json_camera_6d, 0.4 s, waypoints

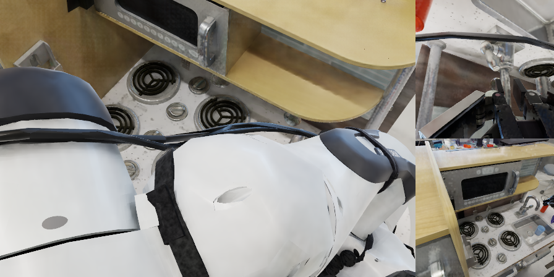R 202 86 834, -3 -25 97, -100 8 -1, 19. Camera 911, 0 -51 -86
{"arm": {"position": [0.202, 0.086, 0.834], "rotation": [0.074, 0.966, 0.248, -0.997, 0.080, -0.015], "gripper": 0.019}}

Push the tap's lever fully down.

{"arm": {"position": [0.218, 0.057, 0.889], "rotation": [0.143, 0.965, 0.220, -0.980, 0.169, -0.103], "gripper": 0.006}}
